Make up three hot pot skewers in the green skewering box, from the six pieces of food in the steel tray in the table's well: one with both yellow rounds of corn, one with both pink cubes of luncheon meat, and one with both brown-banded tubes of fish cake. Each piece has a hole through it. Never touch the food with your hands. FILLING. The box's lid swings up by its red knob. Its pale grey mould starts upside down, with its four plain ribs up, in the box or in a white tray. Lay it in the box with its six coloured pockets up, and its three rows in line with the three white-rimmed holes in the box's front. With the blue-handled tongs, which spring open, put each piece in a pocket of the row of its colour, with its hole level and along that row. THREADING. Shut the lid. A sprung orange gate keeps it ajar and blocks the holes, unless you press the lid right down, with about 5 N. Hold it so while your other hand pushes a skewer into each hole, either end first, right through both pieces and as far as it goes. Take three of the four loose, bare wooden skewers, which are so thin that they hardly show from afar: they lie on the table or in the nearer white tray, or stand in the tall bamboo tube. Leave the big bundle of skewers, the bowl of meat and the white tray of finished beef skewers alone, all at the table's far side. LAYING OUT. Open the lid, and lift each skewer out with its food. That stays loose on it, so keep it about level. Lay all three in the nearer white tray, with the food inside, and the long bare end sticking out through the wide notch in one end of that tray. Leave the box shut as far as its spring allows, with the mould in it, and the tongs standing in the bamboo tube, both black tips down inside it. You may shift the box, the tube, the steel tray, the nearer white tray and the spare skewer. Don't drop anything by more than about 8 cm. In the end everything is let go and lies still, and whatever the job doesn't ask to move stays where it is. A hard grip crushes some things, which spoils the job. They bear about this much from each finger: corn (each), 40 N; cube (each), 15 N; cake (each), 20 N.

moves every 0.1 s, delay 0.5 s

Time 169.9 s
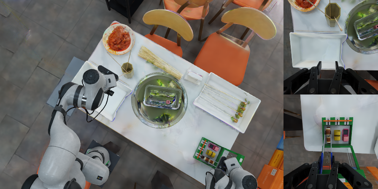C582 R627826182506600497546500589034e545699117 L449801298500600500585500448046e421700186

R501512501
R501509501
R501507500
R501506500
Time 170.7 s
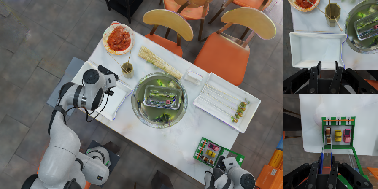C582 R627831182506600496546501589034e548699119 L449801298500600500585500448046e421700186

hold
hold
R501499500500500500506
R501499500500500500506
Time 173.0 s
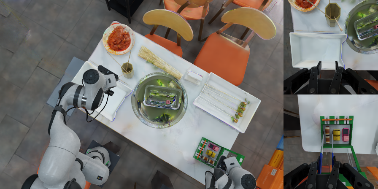C582 R628828183507600497547500588041e547699118 L449801298500600500585500448046e421700186

R455497573501493507500
R457505574500493508500
R459511575500493508500
R459515576500493508500
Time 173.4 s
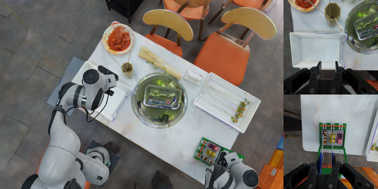C582 R624817193507600498542499591041e544699116 L449801298500600500585500448046e421700186

R459516576500493508500
R459515577500493508500
R458515577500494508500
R458514577500494508500
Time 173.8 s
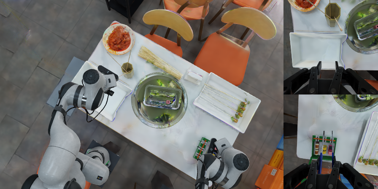C582 R612814213505600500533498594041e547699121 L449801298500600500585500448046e421700186

R457514576500494508500
R457517575500493508500
R456519574500493507500
R457524573499493507500
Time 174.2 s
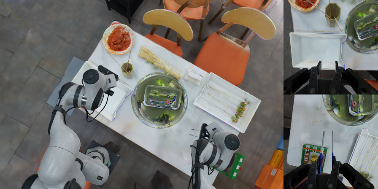C582 R601818234501600501525499597041e554700134 L449801298500600500585500448046e421700186

R458528571499493507500
R462532567498494506500
R465534564498494505500
R472537552498495504500
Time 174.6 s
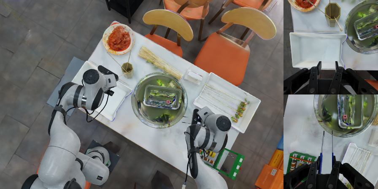C582 R591821255497600503518498598041e560705148 L449801298500600500585500448046e421700186

R476539541498496503500
R483538526498497502500
R488535516
R491528510
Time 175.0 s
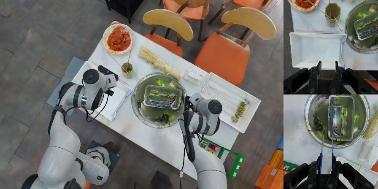C582 R579829276492600503510498599041e565714165 L449801298500600500585500448046e421700186

R492523506
R492515505
R492508504
R492504504
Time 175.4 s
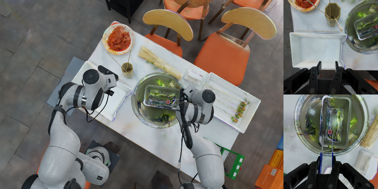C582 R575839285490599502507499600041e568723175 L449801298500600500585500448046e421700186

R492502503
R492503503
R492503502
R492503502
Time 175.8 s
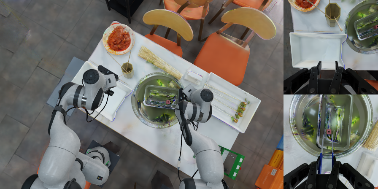C582 R575846286489599501506499600041e569726178 L449801298500600500585500448046e421700186

R495503502
R498502502
R501501501
R502501501
hold
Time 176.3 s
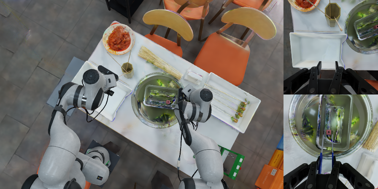C582 R574846287489599501506499600041e569727178 L449801298500600500585500448046e421700186

hold
hold
hold
hold
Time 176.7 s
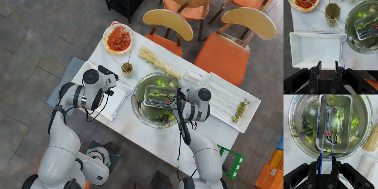C582 R573846287489599501506500600041e568727179 L449801298500600500585500448046e421700186

R500505499
R499511499
R499511499
R499513499
R499512498
R500511498
R500509498
